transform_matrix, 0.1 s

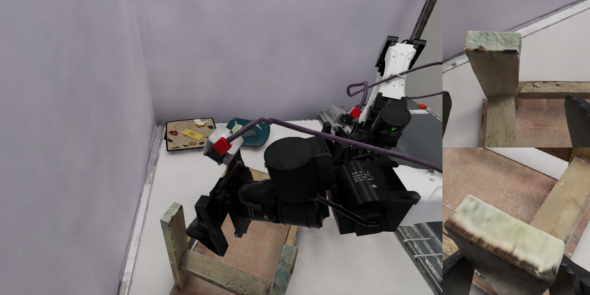R 337 6 208, 97 5 -22, 5 -100 1, 50. L 597 182 283, 84 -44 -32, -46 -89 2, 85. Camera 583 472 644, -5 -79 -61, -100 6 0
right matrix: 0.222 0.051 0.974 0.337 0.021 -0.999 0.047 0.006 0.975 0.010 -0.223 0.208; gripper: 0.050
left matrix: 0.289 -0.456 0.842 0.597 -0.129 -0.890 -0.437 0.182 0.949 0.018 -0.316 0.283; gripper: 0.085

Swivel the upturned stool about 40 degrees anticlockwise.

right matrix: 0.213 0.032 0.977 0.321 0.017 -0.999 0.029 -0.002 0.977 0.010 -0.213 0.212; gripper: 0.009
left matrix: 0.289 -0.456 0.842 0.597 -0.129 -0.890 -0.437 0.182 0.949 0.017 -0.316 0.283
